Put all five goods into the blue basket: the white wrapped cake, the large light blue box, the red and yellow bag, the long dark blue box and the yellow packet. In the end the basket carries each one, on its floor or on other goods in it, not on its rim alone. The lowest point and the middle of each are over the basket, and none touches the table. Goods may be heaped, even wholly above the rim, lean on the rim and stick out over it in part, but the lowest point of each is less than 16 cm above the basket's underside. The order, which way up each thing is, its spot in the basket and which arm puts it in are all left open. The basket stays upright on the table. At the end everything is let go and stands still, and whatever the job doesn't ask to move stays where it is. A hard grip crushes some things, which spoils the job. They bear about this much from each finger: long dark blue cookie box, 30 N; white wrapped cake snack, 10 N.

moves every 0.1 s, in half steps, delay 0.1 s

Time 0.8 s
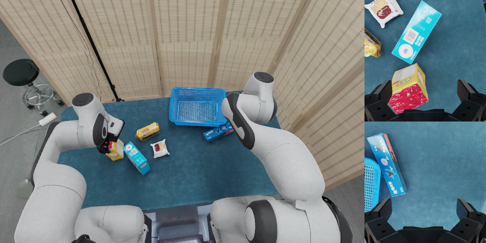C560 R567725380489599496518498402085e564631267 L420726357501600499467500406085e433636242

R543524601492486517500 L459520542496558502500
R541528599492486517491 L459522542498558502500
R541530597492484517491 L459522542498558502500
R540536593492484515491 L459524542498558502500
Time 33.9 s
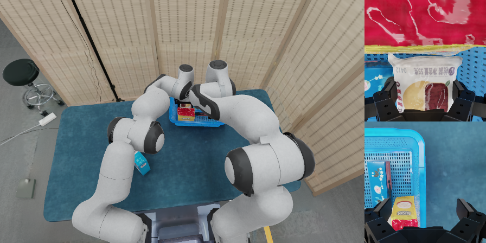C560 R538738409500600500494500400085e556632299 L506781444501600498400501506067e458678344

L503508512504500500514
L501510508
L497478506
L496446504
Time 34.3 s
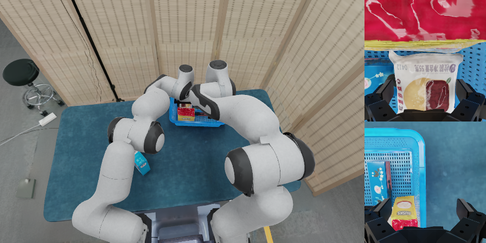C560 R538738409500600500494500400085e556632299 L507782445501600500400501506081e458678344

L496444504
L489422493500498504500
L480406480498496504500
L475392471496494504500
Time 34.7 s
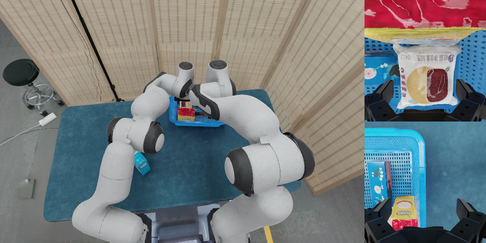C560 R538738409500600500494500400085e556632299 L507775448502600502400502506081e458676343

L477412471496494504500
L468414458496492504500
L462420447494490501500
L455416437494488501500
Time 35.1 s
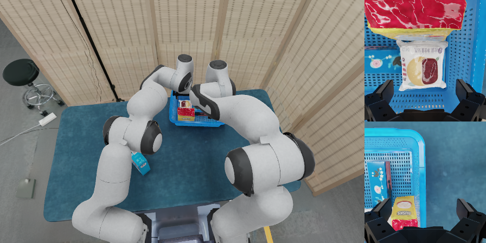C560 R538738409500600500494500400085e556632299 L504763447501600503400501505081e456669339

L463432439494488501500
L457432431494486501500
L452432422492486499500
L458446427492486499500
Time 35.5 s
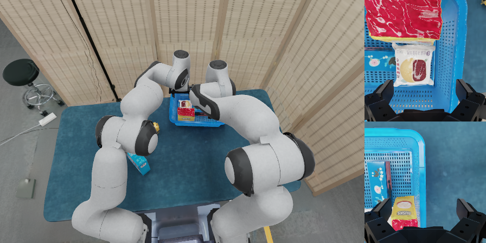C560 R538738409500600500494500400085e556632299 L499754444500600503400500501081e453661335

L448446422492486499500
L441446415494484499500
L434450408494482499500
L427450401494482499500
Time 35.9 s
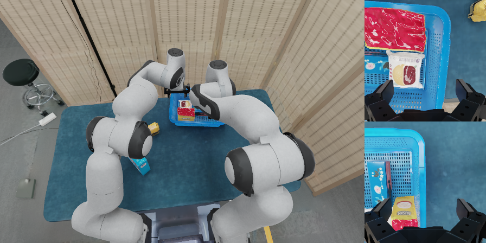C560 R538738409500600500494500400085e556632299 L492747438500600502400500496081e449653328

L423454399496480500500
L423460399498480500500
R474500497500494500500 L423468399498480498500
R450500496500490500500 L423474397498480498500
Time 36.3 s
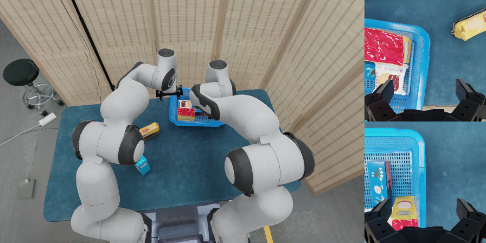C560 R538738409500600500494500400085e556632299 L481742428499600501401500489081e445645319

R424500495500486500500 L421480397498480498500
R408500496500484500500 L421484399500480498500
R401500499500484500500 L421486399500480498500
R399502501498484500500 L423488397500480498500
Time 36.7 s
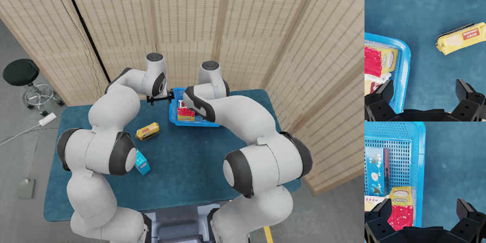C560 R527737407500600501503501400085e555632299 L469740419500600501402500482081e441639309

R399506503498486500500 L423490397500478498500
R399510507498486500500 L425492397500480498500
R396514508498488500500 L425494397500480498500
R396516508498488500500 L427494397500480498500
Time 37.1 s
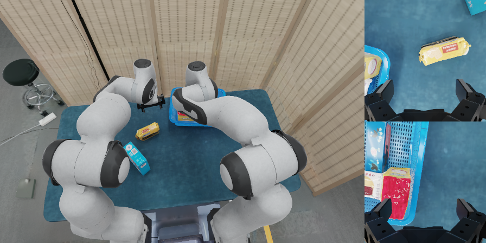C560 R515736406500600501511501401085e552632299 L459739410499600500403499475081e439634300

R396516508496488500500 L427494399500480498500
R396514508496488500500 L427494399500480498500
R394514510496488500500 L429494399500480498500
R394514510498488500500 L429496401500480496500
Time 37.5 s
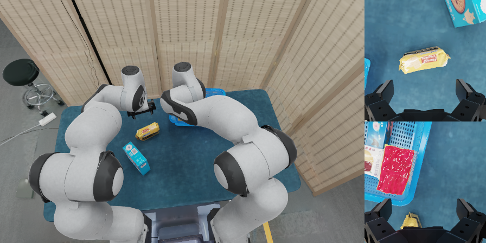C560 R499737405500600501521501402085e548634303 L447739399498600500406499467081e436631289

R392518510498488500489 L431496402500480496500
R392520508498488500489 L431496402502480496500
R395524506498488500490 L431496402502482496500
R395528506498488500500 L433498402502482496500
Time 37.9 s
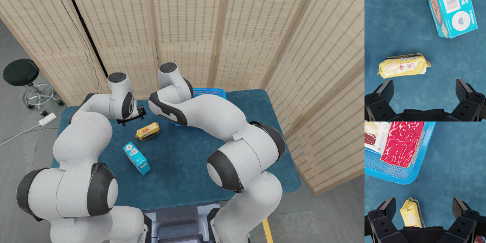C560 R487737405500600501529501404074e544635306 L437739391499600500409499459081e435630281

R396532508498488500500 L433498402502484498500
R396536508496488500500 L431498402502484498500
R398544509498488500500 L431498402502486498500
R398550509498488500500 L428500403502488500500
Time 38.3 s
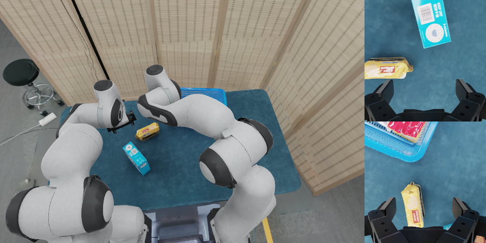C560 R471740404499600501537501407074e537639311 L425738380500600500413500450081e434630270

R402560509498488500500 L426500403502488500500
R406566510498488500500 L429500401500488500500
R416576513500488500500 L432500406500490500500
R422582515502488500500 L440500409500490500500
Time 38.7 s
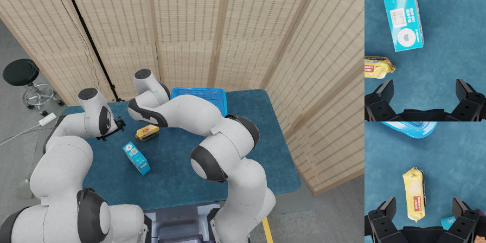C560 R461746403499600499543499410074e532643315 L415738372500600500417501444081e434630263

R442566518502490500500 L462500425
R454566519504492500500 L484502442
R464562520504494500500 L499502456
R468560519506494501500 L506502462
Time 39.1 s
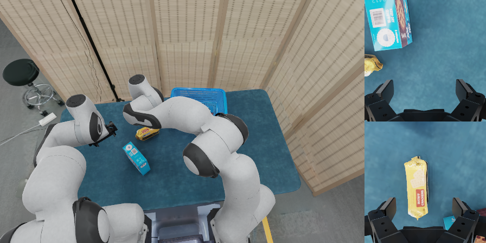C560 R454756403499600498546498411074e527648320 L408738366501600502420502440081e434631257

R472552515506494499500 L506502466
R474548513506496499500 L504502466
R478542514506496499500 L505502470
R480538516506496499500 L502500478
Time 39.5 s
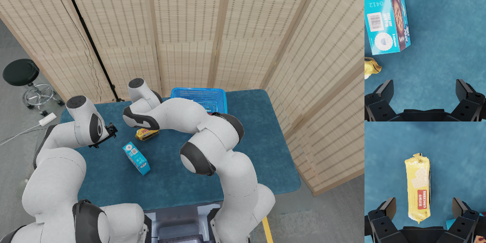C560 R452761403499600497547498412074e525650322 L408739364500600500419501441081e434631256

R482538516506496499500 L502498486
R484536516506496499500 L499498494
R484538516506498499500
R482538516506498499500 L496500504
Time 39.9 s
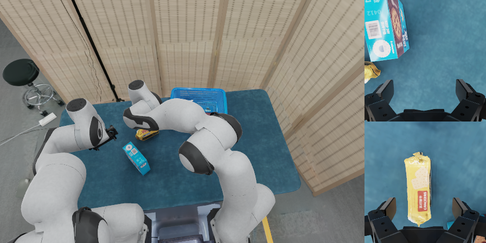C560 R452764403499600497547498412074e524651323 L409738361500600501419501441081e435632252

R484532516506498499500 L497502506
R484526516506498499500 L497502506
R484520514506498499500 L499502506
R484518514506498499500 L499502506
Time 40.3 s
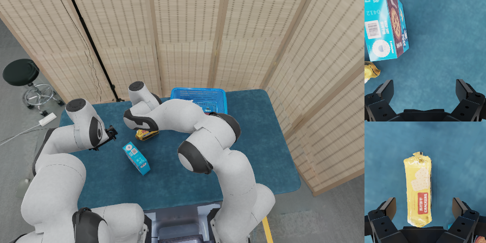C560 R452766403500600497547497412074e523652324 L409738361500600501419501441081e435632252

R484518514506498499500 L499502506
R484518514506498499500 L499502506
R489518513506498499500 L499502506
R493514511 L499502506
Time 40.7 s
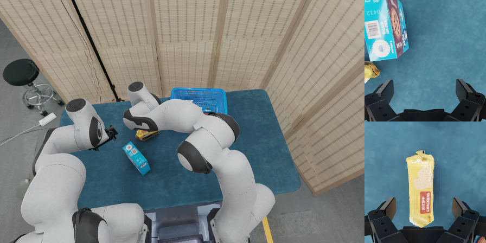C560 R450767404499600498549499413074e522653324 L409738361500600501419501441081e435632252

R499508508 L499502506
R501500506 L499502506
R504494502 L499502506
R504492500 L500502504
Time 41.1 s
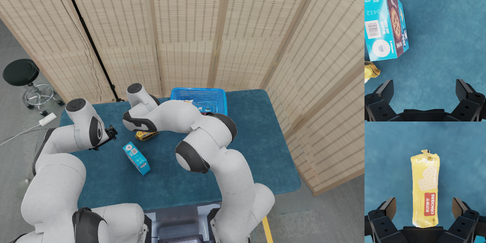C560 R449769405500600500549500413074e521654325 L408738361500600501419501441081e435632252

R502494496 L500502504
R503496494
R503496494
R505496494
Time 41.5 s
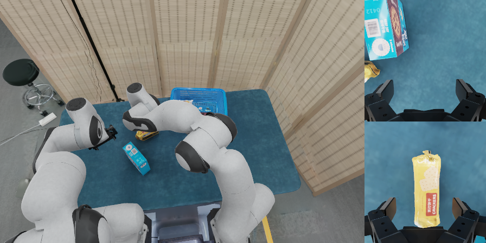C560 R449768405500600500548500412074e521654325 L408739362500600500419500441081e435632253

R505496494
R504496496
R504496496
R504496496
R504498496
R505498494
R505500494
R505500494
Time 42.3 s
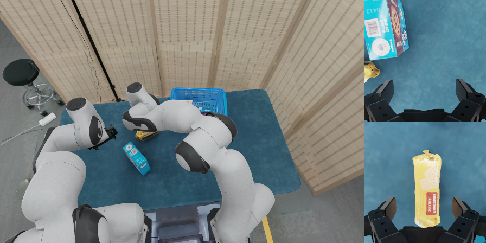C560 R449768405500600500548500412074e521654325 L408739362500600500419500441081e435632254

R505500494
R504500496
R504500496
hold
hold
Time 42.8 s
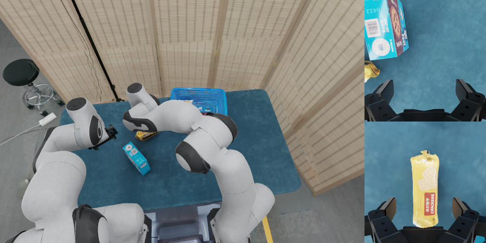C560 R450768405500600500548500412074e521654324 L408739362500600500419500441081e435632254

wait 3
R498524502
R498548500500498500500
R496568502
R491584505
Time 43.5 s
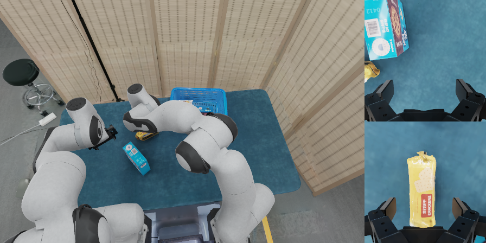C560 R451771403501600499548498413074e521654325 L408739362500600500419500441081e435632254

R487582511
R485574512
R484552514
R484532516
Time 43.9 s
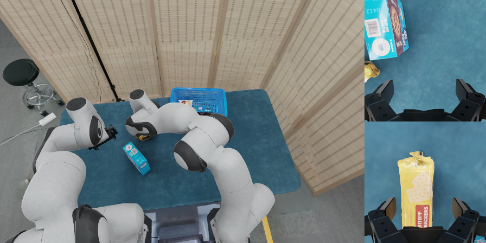C560 R452779403502600498549498413074e519657327 L408739362500600500419500441081e435632254

R482518516504498504500
R482510516504498504500
R482510516504498504460
R482512516504498504460
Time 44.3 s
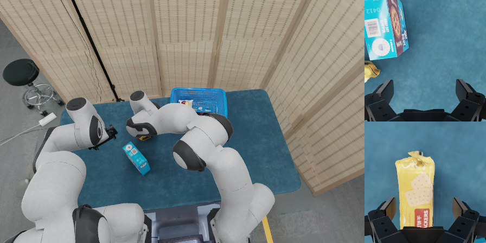C560 R451781403501600499549498413073e519658328 L408739362500600500419500441081e435632254

R484512514504498504460
R487512511502498502460
R491512507500498502460
R493512505500498500466
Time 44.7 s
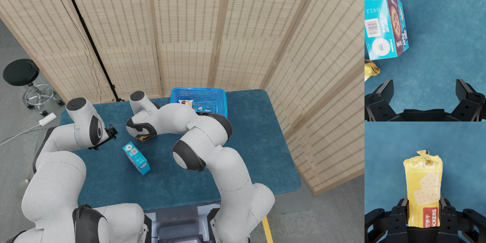C560 R450781404500600500549500413032e519658328 L408738362500600500419500441081e435632253

R495482506500498500468
R497454506500498500468
R503426508498494500468 L517500496
R511400507498488500490 L531500493500498500500
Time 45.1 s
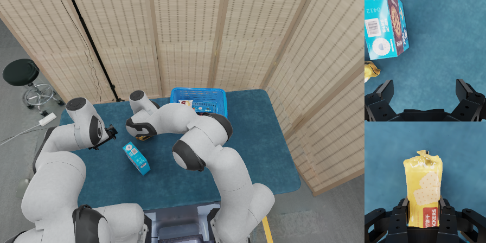C560 R449779406499600501550501413032e519657327 L408738362500600500419500441081e435632253

R522386502496484500490 L543502491
R536378504496476500490 L558502488500494500500
R544378503496468500490 L566502485500492500500
R546394501496468500490 L562502485500490500500
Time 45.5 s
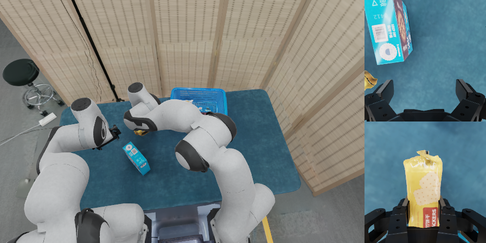C560 R450767408499600502557502418032e522654326 L413738361499600501419500442081e435632252

R552400504496462498490 L568502482500490498500
R558406506496458498490 L573502480498490498500
R546428501496466498490 L558502482498492498500
R552432506496466498490 L563504481498492500500
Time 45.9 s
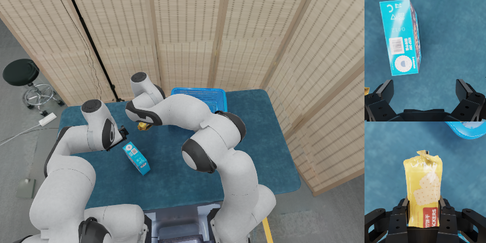C560 R456755412499600502571502430032e527650324 L423738360499600501421500439081e436633248

R556434506496462498490 L567508479498490500500
R565432513496454498490 L575520478498490498500
R572428518496450498490 L577532478498490498500
R576430521496448498490 L562548483498490500500
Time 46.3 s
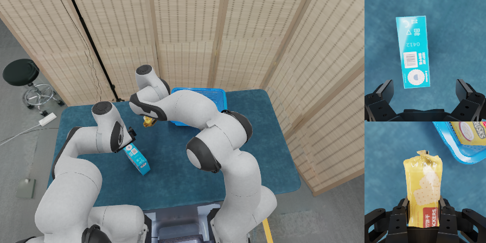C560 R464747417499600501586502449032e531647323 L434740358500600501423500436081e437634246

R578434521496446498490 L544560489498492500500
R576442519496446498490 L525550493498494500500
R576448519496446498490 L514536498
R575454516496446498490 L510522503496496498500
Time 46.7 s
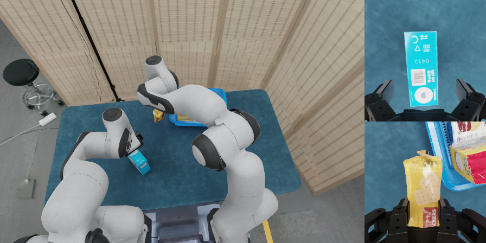C560 R474741423499600501597501474032e536646324 L438746356499600502424500435081e437634246

R575456516496446498490 L509514507
R574460518496446498490 L509512509
R574462518496446498490 L509512507
R574464518496446500490 L507510507
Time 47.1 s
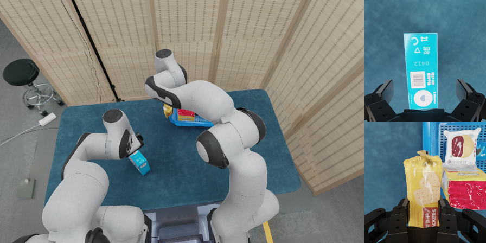C560 R484739428499600501600501498032e539645324 L439747356499600501425500434081e437634247

R572468518496444500490 L505506507
R572470518496444500490 L501500506
R570472520494446497490 L499496506
R570476520494446497490 L500494504
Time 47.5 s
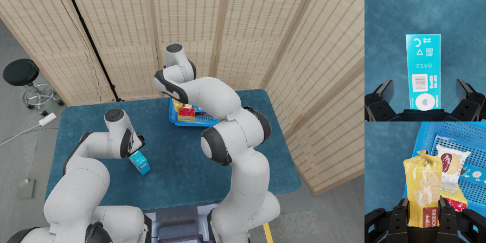C560 R495737434499600501597500526032e543645326 L439749356500600500425500434081e436633250

R568478524496446498490 L498496500
R565484527496446500490 L498498498
R565488529496446500490 L498498496
R565490529494444499490 L498498496
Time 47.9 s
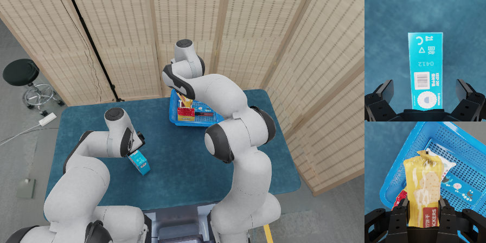C560 R507735440500600502584499554032e546646328 L440748357500600500425500434081e436633250

R565490531494444499490 L498498496
R565490533494446499490 L498498496
R563488533496446500490 L498498496
R563492533496446500490 L498498496
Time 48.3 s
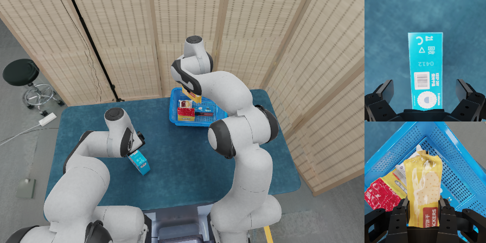C560 R517735446501600501566499575032e550648331 L440748357500600500425500434081e436633250

R563494533496446500490 L498498496
R563498531494444499490 L498498496
R563502533494444501490
R561512533494446501490
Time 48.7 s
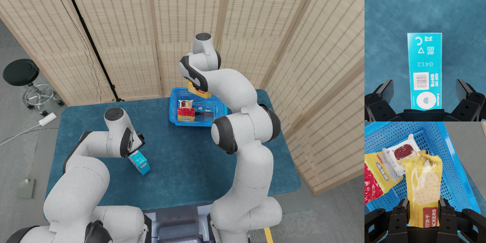C560 R528737452501600501542498591032e553651335 L439748357500600500425500434081e436633250

R561522533496446502490
R540514523496462502490
R528522517496466502490
R519522514498470502490
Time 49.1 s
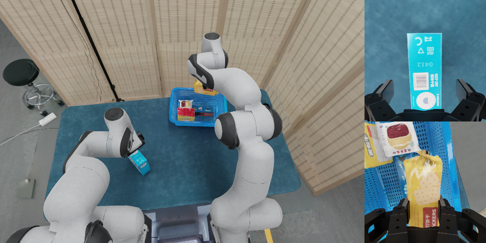C560 R536741456501600500523499597032e556655339 L439748357500600500425500434081e436633250

R515522512498472502490
R513516510498478502490
R509514509500486502490
R505510509500490502490
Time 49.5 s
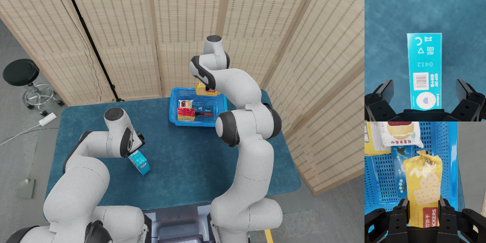C560 R540747457501600499510501599032e557658342 L439748357500600500425500434081e436633250

R499508506502492502490
R498508504502494502490
R500506502502494502490
R500506500
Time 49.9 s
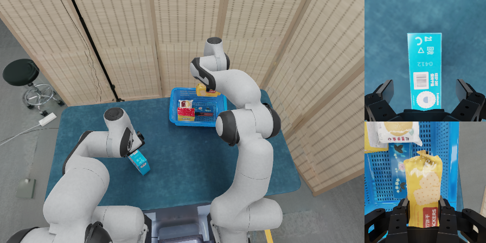C560 R540750458501600499509501600032e558659343 L439748357500600500425500434081e436633250

R502506498
R502502498
R500498496
R498492496
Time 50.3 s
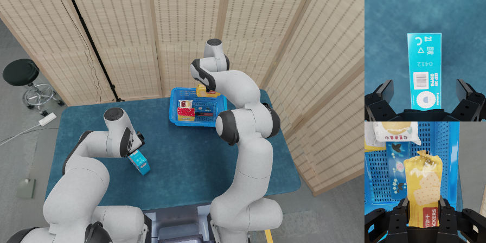C560 R540752459501600500508500600032e558660344 L439748357500600500425500434081e436633249

R498490496
R498488496
R498488496
R500488496
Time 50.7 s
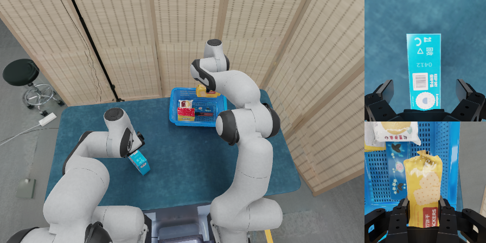C560 R540753459501600500507500600032e558660344 L439748356500600500425500434081e436633249

R501490494
R501490494
R501492494
R501494494
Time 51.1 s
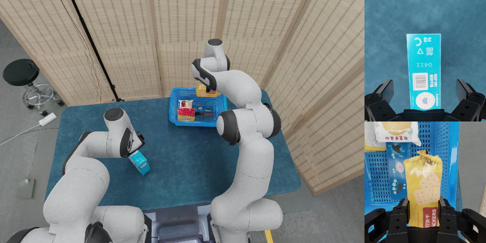C560 R540752459500600500506500600032e559660344 L439748356500600500425500434081e436633249

R501496494
R501500492
R501502492
R501502492
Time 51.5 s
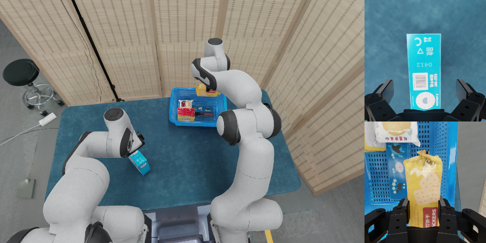C560 R540751459500600500506500600032e559660344 L439748356500600500425500434081e436633249

R501502494
R500500496
hold
hold
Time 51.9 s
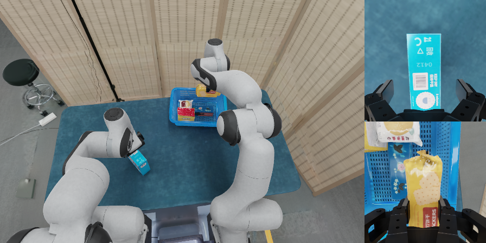C560 R540751458500600500506500600032e559659343 L439748356500600500425500434081e436633249

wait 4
R502524500
R502548502
R502574502 L500526500500498500500
R501592508 L500552500
R499604512 L500574500
